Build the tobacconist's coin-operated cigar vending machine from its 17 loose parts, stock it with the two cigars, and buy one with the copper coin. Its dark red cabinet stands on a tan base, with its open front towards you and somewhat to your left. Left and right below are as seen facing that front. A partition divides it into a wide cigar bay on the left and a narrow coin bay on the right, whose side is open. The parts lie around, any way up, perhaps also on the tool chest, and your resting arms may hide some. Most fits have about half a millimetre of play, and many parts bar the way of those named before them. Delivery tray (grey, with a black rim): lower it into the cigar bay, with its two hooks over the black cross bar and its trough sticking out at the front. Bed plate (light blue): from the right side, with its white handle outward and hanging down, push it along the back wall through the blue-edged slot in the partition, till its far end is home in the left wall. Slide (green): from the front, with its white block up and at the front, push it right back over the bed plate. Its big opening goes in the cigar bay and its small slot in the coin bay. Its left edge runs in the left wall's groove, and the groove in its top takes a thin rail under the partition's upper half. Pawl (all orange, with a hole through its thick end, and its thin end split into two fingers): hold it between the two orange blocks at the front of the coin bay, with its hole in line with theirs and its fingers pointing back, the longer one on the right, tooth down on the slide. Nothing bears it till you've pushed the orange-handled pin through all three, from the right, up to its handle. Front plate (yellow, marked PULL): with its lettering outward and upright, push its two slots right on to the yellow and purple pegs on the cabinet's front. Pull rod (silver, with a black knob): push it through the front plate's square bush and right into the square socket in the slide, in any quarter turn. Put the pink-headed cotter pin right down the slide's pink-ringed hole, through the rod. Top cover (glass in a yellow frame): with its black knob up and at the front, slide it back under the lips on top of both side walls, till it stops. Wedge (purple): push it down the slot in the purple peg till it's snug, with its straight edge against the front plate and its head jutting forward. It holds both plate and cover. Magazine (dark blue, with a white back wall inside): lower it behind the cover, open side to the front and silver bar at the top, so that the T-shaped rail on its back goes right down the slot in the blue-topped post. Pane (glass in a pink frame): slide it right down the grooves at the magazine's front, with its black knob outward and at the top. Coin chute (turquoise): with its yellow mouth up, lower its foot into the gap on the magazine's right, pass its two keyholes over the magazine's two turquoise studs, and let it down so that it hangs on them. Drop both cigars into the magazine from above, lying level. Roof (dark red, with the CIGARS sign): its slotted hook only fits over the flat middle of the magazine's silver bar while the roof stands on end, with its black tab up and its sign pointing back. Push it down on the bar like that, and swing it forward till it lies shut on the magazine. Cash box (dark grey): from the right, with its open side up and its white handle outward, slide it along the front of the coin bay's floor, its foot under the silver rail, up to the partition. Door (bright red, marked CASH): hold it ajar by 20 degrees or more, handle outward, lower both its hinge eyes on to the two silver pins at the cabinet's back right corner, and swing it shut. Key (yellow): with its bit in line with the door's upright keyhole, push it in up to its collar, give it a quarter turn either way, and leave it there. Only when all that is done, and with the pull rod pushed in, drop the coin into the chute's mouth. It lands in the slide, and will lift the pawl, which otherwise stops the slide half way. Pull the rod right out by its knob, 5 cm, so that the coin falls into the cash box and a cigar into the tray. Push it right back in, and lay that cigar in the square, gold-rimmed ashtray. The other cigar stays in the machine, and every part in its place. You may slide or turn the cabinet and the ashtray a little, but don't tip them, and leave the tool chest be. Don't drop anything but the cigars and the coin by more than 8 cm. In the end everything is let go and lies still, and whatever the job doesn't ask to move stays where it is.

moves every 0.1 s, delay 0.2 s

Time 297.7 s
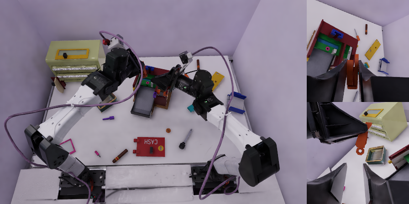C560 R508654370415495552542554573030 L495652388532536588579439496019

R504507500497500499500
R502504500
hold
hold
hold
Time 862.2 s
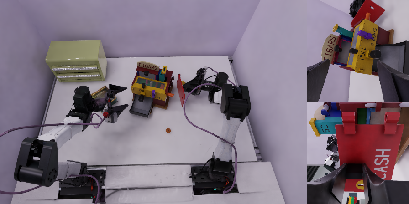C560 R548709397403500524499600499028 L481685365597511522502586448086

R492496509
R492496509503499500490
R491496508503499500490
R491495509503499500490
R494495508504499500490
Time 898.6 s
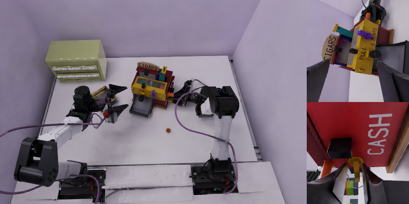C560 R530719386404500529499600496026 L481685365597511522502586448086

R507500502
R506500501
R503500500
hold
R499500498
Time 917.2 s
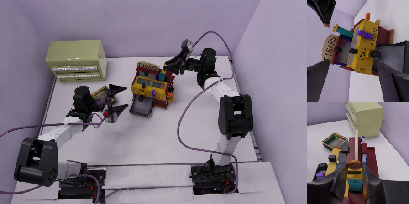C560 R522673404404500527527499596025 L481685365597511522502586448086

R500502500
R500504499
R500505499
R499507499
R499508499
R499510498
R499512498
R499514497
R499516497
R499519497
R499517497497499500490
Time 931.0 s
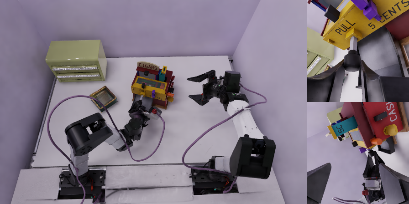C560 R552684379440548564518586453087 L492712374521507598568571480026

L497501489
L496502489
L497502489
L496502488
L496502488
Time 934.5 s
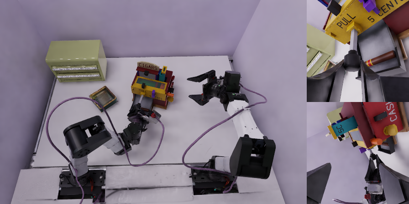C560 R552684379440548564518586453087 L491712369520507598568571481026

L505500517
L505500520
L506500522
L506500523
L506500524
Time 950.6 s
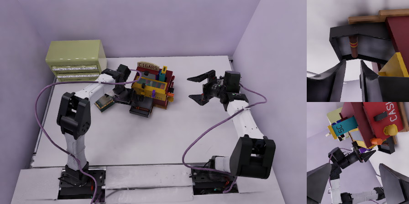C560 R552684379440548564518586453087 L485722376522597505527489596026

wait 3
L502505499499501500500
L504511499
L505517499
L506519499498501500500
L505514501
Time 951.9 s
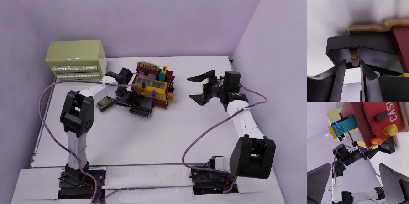C560 R552684379440548564518586453087 L487728376522598503528491596026

L503509500
L504509500
L504508501
L503506501
L502504500
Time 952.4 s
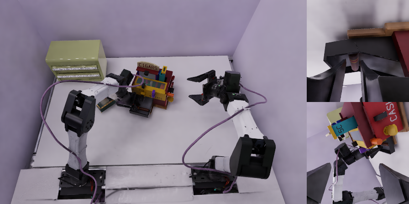C560 R552684379440548564518586453087 L487731376522598503528491596026

hold
hold
hold
hold
L501500500500500500474
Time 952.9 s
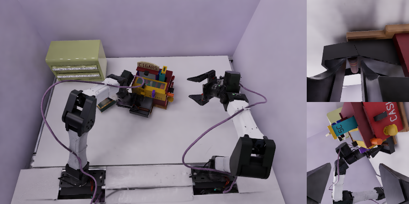C560 R552684379440548564518586453087 L488732376522597503528491596026

L500500500500500500474
L500500500500500500483
L500500500500500500484
L500500500500500500484
L500500500500500500484
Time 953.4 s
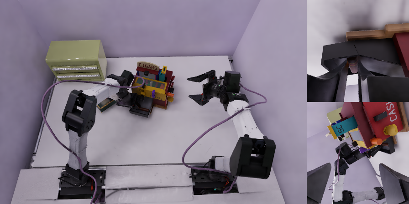C560 R552684379440548564518586453087 L488732376522597503528491596016

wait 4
L498496499
L495492498499500500490
L494488497
L493484496498500501490
L494479496
L494475497
L493472500
L493469502
L491467502503500500490
L489466503504500500490
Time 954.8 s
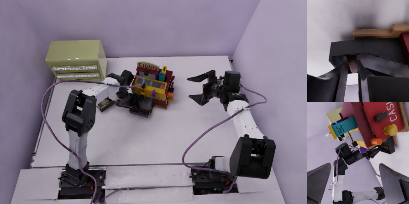C560 R552684379440548564518586453087 L487731373520598498528496596016

L485465502504500500490
L482466502505500501490
L478467502504500502490
L476469502504501503490
L474471501504501504490
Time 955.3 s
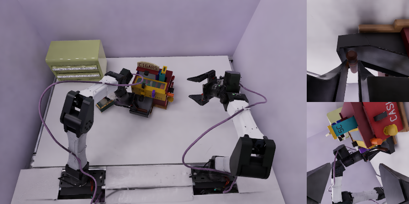C560 R552684379440548564518586453087 L485727372520598497527497596016

L472473501504501504490
L469473501503501505490
L466473500503501506490
L461474501502500507490
L457473503502500508490
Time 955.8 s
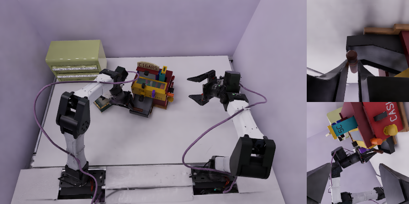C560 R552684379440548564518586453087 L478723371516599495527500596016

L452471508503499508490
L448470512503498508490
L446472516503498508490
L445474519503497508490
L451479517502498508490
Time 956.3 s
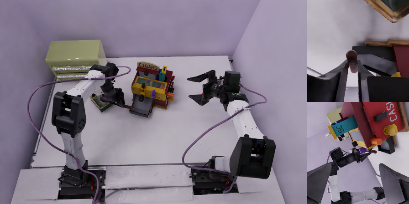C560 R552684379440548564518586453087 L464719375510599495522503598016

L452486517500497508490
L452493516499497508490
L453496517498497508490
L460496511499498507490
L465495510500499506490
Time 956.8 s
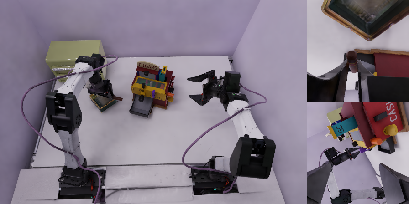C560 R552684379440548564518586453087 L451714383506600499515500599016

L470496508500499505490
L472496510500499505490
L472497510500498505490
L474498507500499505490
L477497504500499504490
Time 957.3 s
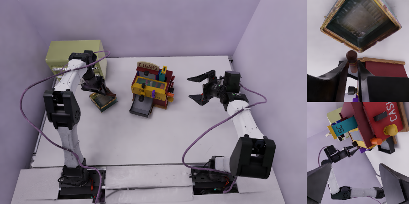C560 R552684379440548564518586453087 L442714389503600500510499599016

L478496503500500504490
L479495504500500504490
L479495504500500504490
L480496504500500504490
L482496501500500504490
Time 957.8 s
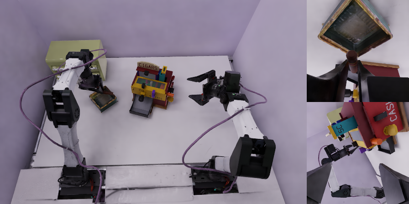C560 R552684379440548564518586453087 L438715392502600501508499600016

L484496500500500504490
L485496499500501504490
L486495499500501503490
L486495499500501503490
L486495499500501503490
L488496499500501503490
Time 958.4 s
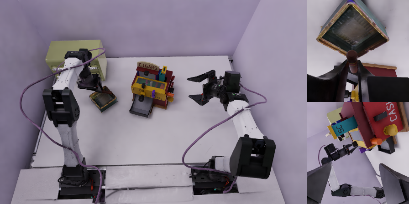C560 R552684379440548564518586453087 L437715392502600501507499600016

L492497498
L497499498
hold
hold
hold
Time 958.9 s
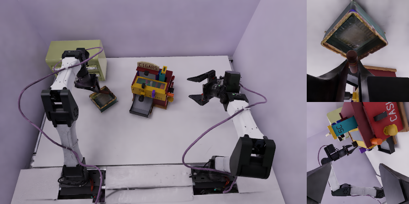C560 R552684379440548564518586453087 L433714392499600501508499600016

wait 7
L501509501500499502490
L501520501500498503490
L501526501500498503490
L500529500500498503490
L501525503502498502490
L501522504502499502490
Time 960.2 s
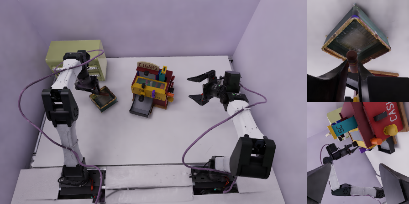C560 R552684379440548564518586453087 L433719391497600499508502600016

L502516504503499501490
L502514504503499501490
L501514503
L501513502
L500512502
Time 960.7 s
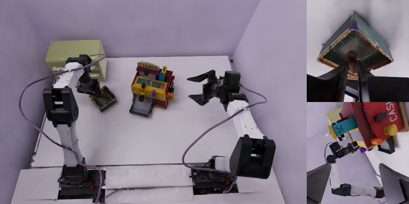C560 R552684379440548564518586453087 L432725391497600500508500600016

L501513501
L500514500
L501513500
L500511499
L501509499
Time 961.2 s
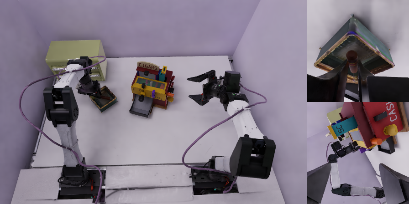C560 R552684379440548564518586453087 L432728392497600501508499600016

L500508498
L501508498
L500507498
L501507498
L501506498
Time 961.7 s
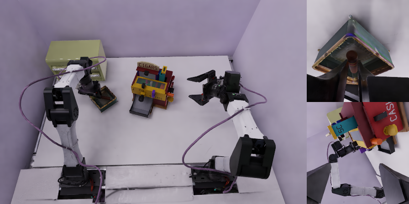C560 R552684379440548564518586453087 L432729392497600502508499600016

L501504499
L501503499
hold
hold
hold
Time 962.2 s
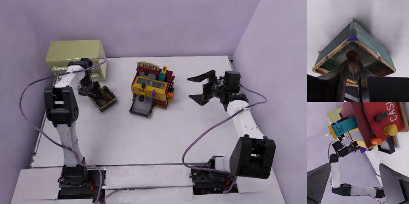C560 R552684379440548564518586453087 L432730392496600501507499600016

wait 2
L501501500499499500514
L501501500499499500509
L501501500499500500508
hold
L498499501
L498498501
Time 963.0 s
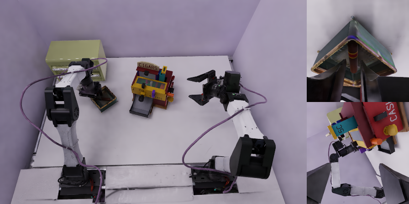C560 R552684379440548564518586453087 L433731392496600500506500600025

L498497502
L498497502
L498497502
L499497501
hold
hold
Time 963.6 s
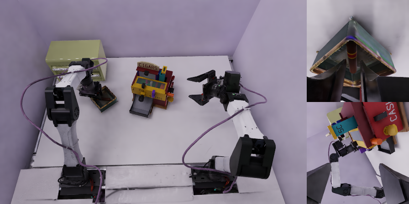C560 R552684379440548564518586453087 L433730392496600501506499600025

hold
hold
hold
hold
hold
hold
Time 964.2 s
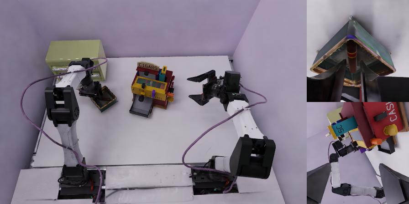C560 R552684379440548564518586453087 L433730392496600501507500600025

hold
L500496499
L500492497499500500500
L500488496
L500485495498499500500
L500483493498499500515
L500481492498499500515
L500478493498500500512
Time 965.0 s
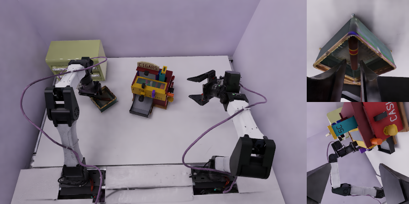C560 R552684379440548564518586453087 L433727391496600499507501600027

L500474495
L497467492501501500500
L494465486
L487462472500502500500
L481453464
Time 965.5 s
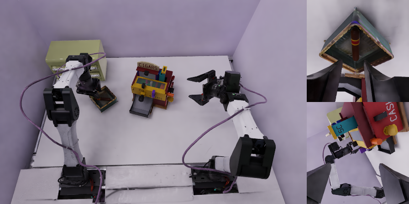C560 R552684379440548564518586453087 L433722391496600497508503600039

L474448455504499500500
L471449449505497500500
L480466461504497500500
L489481476
L497494490
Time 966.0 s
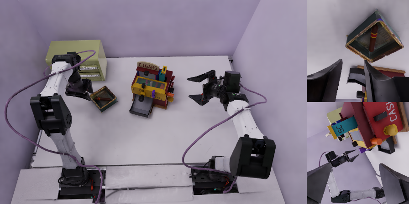C560 R552684379440548564518586453087 L424705377496600501506500600039

L500502494
L500502495
L500502496
L500501497
L500498499
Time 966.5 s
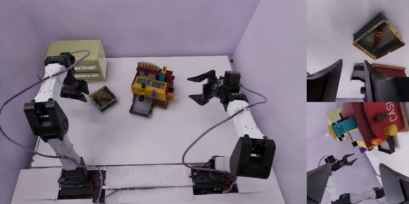C560 R552684379440548564518586453087 L424704374496600500507500600039

L500497501
L499496501
L500496502
L499496501
L500497501
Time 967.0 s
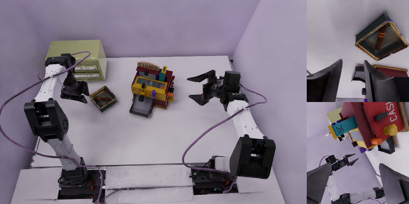C560 R552684379440548564518586453087 L424705374496600500507501600039

hold
hold
hold
hold
hold
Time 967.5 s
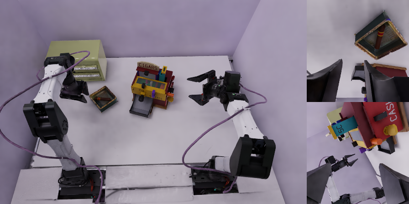C560 R552684379440548564518586453087 L424704374496600501506499600039

hold
hold
hold
hold
hold
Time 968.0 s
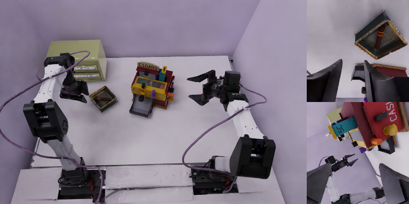C560 R552684379440548564518586453087 L424704374496600501506499600039

hold
hold
hold
hold
hold
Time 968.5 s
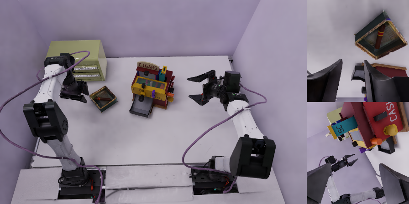C560 R552684379440548564518586453087 L424704374496600501506499600039

done
